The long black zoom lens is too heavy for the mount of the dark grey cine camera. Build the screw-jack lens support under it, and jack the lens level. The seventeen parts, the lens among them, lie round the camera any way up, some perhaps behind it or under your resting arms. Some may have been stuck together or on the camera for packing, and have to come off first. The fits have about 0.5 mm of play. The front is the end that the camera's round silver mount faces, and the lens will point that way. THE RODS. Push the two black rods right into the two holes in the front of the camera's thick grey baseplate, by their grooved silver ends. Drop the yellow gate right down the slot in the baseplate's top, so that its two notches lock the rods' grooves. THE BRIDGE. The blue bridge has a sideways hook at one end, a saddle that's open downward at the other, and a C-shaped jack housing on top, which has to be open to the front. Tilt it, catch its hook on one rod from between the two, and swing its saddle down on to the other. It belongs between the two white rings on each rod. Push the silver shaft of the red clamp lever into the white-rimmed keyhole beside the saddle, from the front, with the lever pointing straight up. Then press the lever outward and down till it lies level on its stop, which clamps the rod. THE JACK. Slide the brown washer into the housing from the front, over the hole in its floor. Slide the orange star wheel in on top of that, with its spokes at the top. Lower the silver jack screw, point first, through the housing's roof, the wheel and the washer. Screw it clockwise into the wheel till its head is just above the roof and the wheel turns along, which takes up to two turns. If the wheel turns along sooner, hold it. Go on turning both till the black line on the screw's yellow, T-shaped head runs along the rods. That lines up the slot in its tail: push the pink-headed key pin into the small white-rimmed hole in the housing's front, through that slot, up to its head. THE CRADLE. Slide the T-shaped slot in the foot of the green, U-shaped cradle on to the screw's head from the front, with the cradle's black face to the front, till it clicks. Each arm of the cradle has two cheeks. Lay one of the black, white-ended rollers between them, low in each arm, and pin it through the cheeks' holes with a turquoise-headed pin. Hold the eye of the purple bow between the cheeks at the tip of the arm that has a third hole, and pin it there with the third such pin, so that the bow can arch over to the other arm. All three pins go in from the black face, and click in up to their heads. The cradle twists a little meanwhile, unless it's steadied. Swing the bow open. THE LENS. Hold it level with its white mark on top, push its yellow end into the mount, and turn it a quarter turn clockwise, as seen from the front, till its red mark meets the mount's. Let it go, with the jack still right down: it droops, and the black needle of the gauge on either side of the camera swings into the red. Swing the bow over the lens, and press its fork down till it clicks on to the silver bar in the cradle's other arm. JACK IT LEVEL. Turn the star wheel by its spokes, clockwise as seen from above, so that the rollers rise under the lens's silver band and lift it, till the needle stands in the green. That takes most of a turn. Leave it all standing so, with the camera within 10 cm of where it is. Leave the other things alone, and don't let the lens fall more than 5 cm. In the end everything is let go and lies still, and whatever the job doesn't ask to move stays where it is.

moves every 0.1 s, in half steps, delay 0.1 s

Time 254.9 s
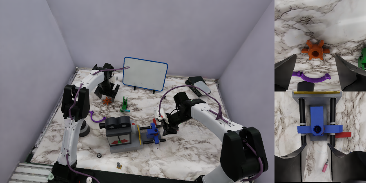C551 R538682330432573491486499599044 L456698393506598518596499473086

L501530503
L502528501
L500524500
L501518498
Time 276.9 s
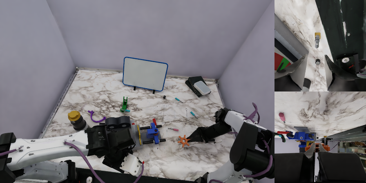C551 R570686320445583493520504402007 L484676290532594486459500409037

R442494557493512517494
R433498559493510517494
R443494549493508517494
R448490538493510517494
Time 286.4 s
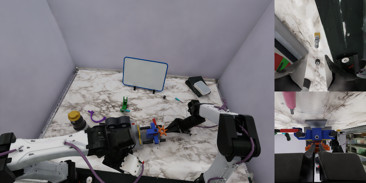C551 R546688331436576489516500401007 L484676290532593485459500409037

hold
R495502503501500503500
R489502501501502504500
R485504502500502506500
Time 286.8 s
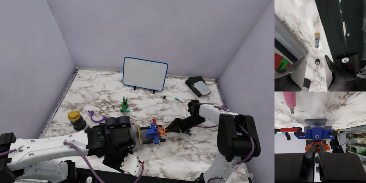C551 R545687331435576489516500401007 L484676290532593485459500409037

R483506501500502508500
R477506499500502508500
R473508498500502508500
R474510496498502506500
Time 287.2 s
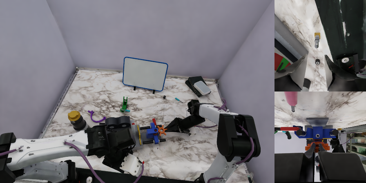C551 R544687332434574490515501401007 L484676290532593485459500409037

R475512492
R476512490
R478512489
R476512488
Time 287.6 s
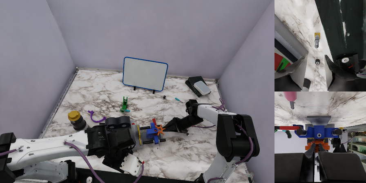C551 R541687332433573490515500401007 L484676290532593485459500409037

R476512488
R478512489
R478510489
R478510489
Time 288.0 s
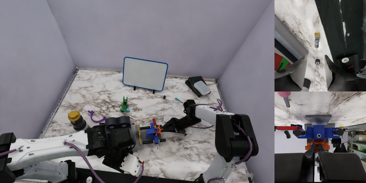C551 R539687332432573490514500401007 L484676290532593485459500409037

R476510488
R500500500
R500500500500500500500
hold
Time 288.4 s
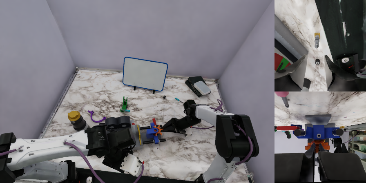C551 R539687332432573490513499401007 L484676290532593485459500409037

hold
R498502499
R499504497
R499506497
R499508496
R500510494
R500512494
R500512494
R500512494
R500512494
R500512494
R500512494
R500512494
R502510494
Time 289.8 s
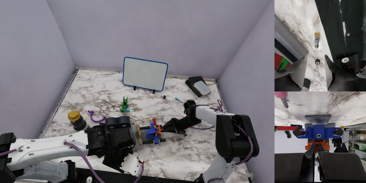C551 R539687332431572491513500401007 L484676289532593485459500409037

R501510496
R501510496
R501508498
R503508497499498496508
R503510497
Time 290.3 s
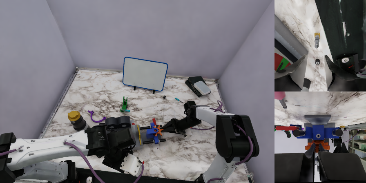C551 R539687332430571491513500401007 L484676289532593485459500409037

R503510497
R503510497
R503510497
R503510497
R503510497
R503510497
R503510497
R503510497
R503508497
R503508497
R503508497
R503508497
R503508497
R505510497
R505508497498500499500
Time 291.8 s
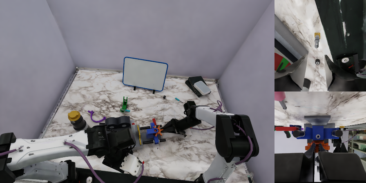C551 R539688331431571490514500401007 L484676289532593485459500409037

R506508500
R508504502
R510502503501502503500
R510502503
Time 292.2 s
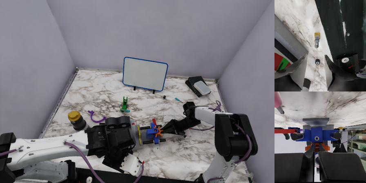C551 R539689331431571489515499401007 L484676289532593485459500409037

R510502503
R508500502
R508500502
R508500502
R506500502
R504500501
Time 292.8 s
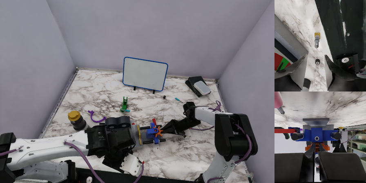C551 R539689331430571490515500401007 L484676289532593485459500409037

R504500501
R504500501
R504500501
hold
R502500501
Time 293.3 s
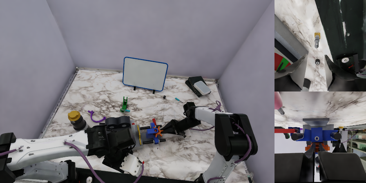C551 R539689331430570490515500401007 L484676289532593485459500409037

R497498501
R494498500
R491498501
R487498500
R484498499
R481498500
R479498502
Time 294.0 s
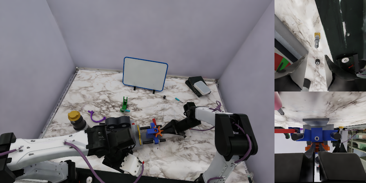C551 R539689331429570490514499401007 L484676289532593485459500409037

R480498502
R481496500
R481496500
R481496500
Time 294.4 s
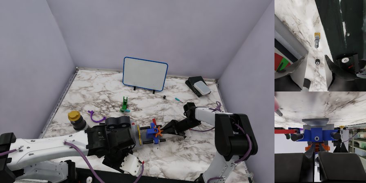C551 R539689331429570490513498401007 L484676289532593485459500409037

R481496500
R481496500
R481496500
R481496500
R479494500
R477490501504498501500
R477488501
R475486500
R473482500503498503500
R473480500503498505500
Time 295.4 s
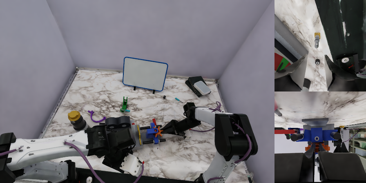C551 R539689331429570489512498401007 L484676289532593485459500409037

R473478500505498506500
R475478500505498506500
R475482500505498504500
R477486501505498504500
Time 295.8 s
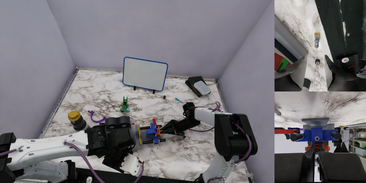C551 R538689331429570489512498401007 L484676289532593485459500409037

R479490502506498502500
R481496500504498499500
R481496500
R481496500
R482496498
R482496498
R482496498
R482496498
R482496498
R482496498
R480492498
R480488498504496501500
R478486497
R477482499503496505500
R477478501505496506500
R477476501504496508500
R475472500503496509500
R475470500503496509500
R475470500503498509500
R475470500503498509500
R475470500503496509500
R475470500503496509500
R475470500503496509500
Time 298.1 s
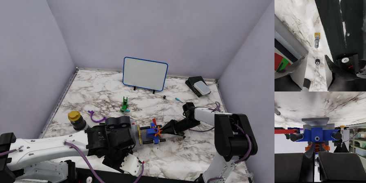C551 R538689330429570489513498401007 L484676289532593485459500409037

R477470501503498509500
R480472502503498509500
R493474508504502508500
R496478507504502508500
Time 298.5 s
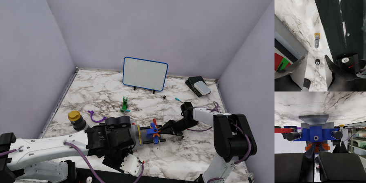C551 R536688330429569488515498401007 L484676289532593485459500409037

R496478507504502508500
R496480507502502507500
R496484505502502507500
R496486505502502507500
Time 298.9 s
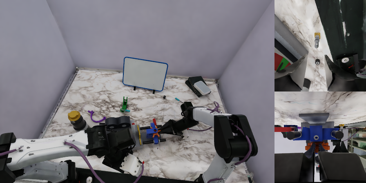C551 R535687330429569489514499401007 L484676289532593485459500409037

R496486505502502507500
R496488505
R498492506501502504500
R499496504
R499498504501500503500
R499500504502500501500
R501504504
R501502504
R501502504
R501502504
R499502504
R501502504
R501502504
R501502504
R499502504
R501504504502500501490 L503516499
R501506504 L506532495
R500508506 L508544494
R500508506 L512548495500498500500
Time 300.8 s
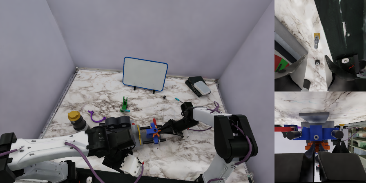C551 R535687330429569489514499401007 L484678289531594485458499409037

R500508506502500501517 L517542499
R500508506502502501517 L518540502
R517500507502500501515 L516538501
R538512499500500487500 L516536503
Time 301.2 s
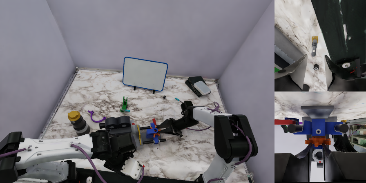C551 R534684331424565490514501401023 L485684288531594484458498409037

R539514496498500487500 L513528504
R545516491495498484500 L513518506
R543522482491496481500 L509510505
R545524478490494478500 L507508504
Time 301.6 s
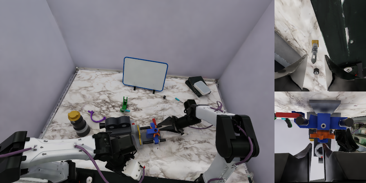C551 R537681334422562494512505401023 L486687288532593484458499409037

R543528476490494478500 L503508503
R540532473488494477500 L503508503
R538536472488494479500 L501508503
R538536472488494477500 L499506502
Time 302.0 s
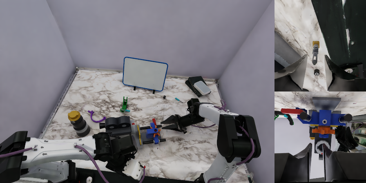C551 R540679335422562495511506401023 L486687288532593485459499409037

R537536474488494477500
R532538472486494477500
R527540473486494477500
R524542472486494477500
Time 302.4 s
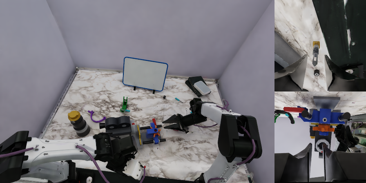C551 R542678335422562495511507401023 L486688288532594485460500409037

R524544472486494477500
R523544474486494477500
R523544474486494477500
R522544476486494477500
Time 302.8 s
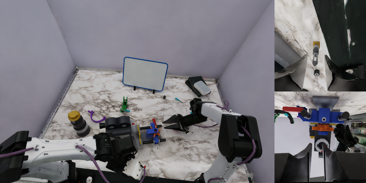C551 R543678334422562494512506401023 L486688288532594485460500409037

R519544479488494477500
R516540482491496481500
R514530488495496484500
R511522491497498489500
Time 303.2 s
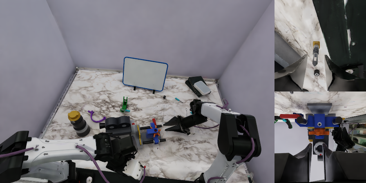C551 R544681333425566491513501401023 L486688288532594485460500409037

R507516492497498491500
R504510493
R500506494
R497504495
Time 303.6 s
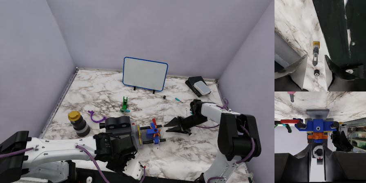C551 R545683332429569490515500401023 L486688288532594485460500409037

R497500497
hold
hold
hold
L500500500498500499464
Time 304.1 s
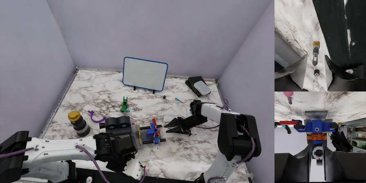C551 R545683331429569489515500401023 L486688288532594485460500409037

L500500500498500499464
L500500500500500500476
L500500500500500500492
L500500500500500500492
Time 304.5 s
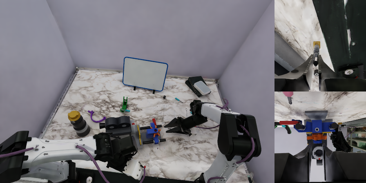C551 R545683331429569489515499401023 L486688288532593485459500409010

L500500500498500499492
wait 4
L501470498
L500440500
L505406506499494497492
L515376511497490489492
L517362518494482486492
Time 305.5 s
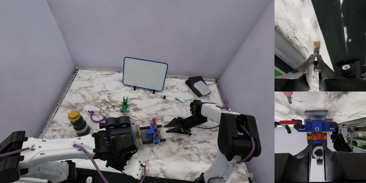C551 R545683332428569489514499401023 L488679288533593485460500408010

L510362520492476487492
L509360526488470486492
L508360528485466483492
L506366533481464479492
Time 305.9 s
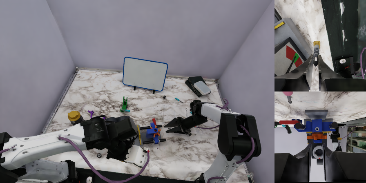C551 R545683332428569489514499401023 L491658294544589487471500404010

L504374533479464479492
L504394533476464476492
L506410533476462476492
L510430528475462473492
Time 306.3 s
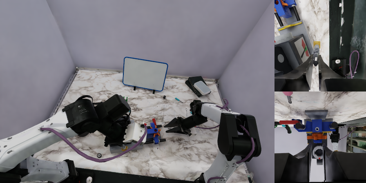C551 R545683332428569489514499401023 L491641301557581490490495401010

L515438526476462469492
L523448522477462466492
L529448522482462459492
L531452520483464455492
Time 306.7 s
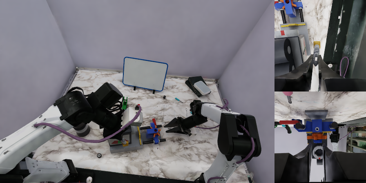C551 R545683332428569489514499401023 L492636304567574494508484402010

L533458521481464452492
L538458527481466452492
L541456530482466450492
L540450532481468448492
